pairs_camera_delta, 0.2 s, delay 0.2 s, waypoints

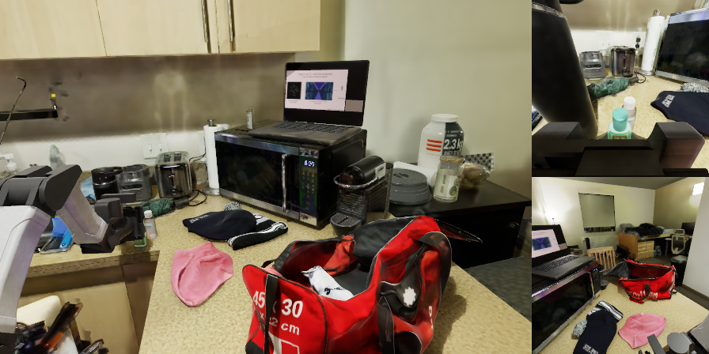R -419 177 1051, -1 -12 99, 100 -4 0, 36. Camera 561, -4 -94 -34

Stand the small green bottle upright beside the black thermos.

position x=+1 y=+8 z=+0 rotation rx=-1.2 ry=+0.1 rz=+0.1 grip=+38
